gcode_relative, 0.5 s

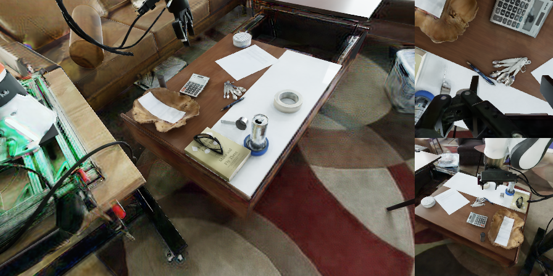R 575 105 293, 12 -10 -99, 76 64 3, 73. Camera 153 -586 715, 33 52 -79, 77 -63 -10

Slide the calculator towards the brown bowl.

G91 G1 X39.4 Y-0.1 Z-121.5 A-0.8 B1.2 C-12.9 S73.9
